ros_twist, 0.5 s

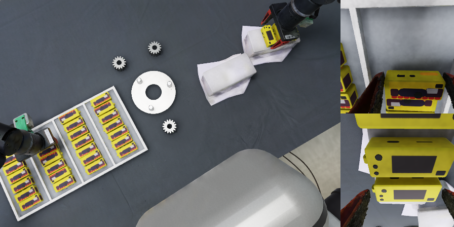R 379 -441 90, 7 25 -97, -96 29 1, 72. L 464 284 29, -1 1 -100, -8 -100 -1, 60. Camera 217 8 919, 15 -10 -98, -55 -84 0

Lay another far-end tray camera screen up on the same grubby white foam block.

right_twist: {linear: {x: 0.017, y: 0.088, z: 0.073}, angular: {x: 0.43, y: -0.18, z: 0.14}}
right_gripper: {position: 0.087}
left_twist: {linear: {x: -0.004, y: -0.081, z: 0.092}, angular: {x: -0.35, y: 0.24, z: 0.26}}
left_gripper: {position: 0.047}
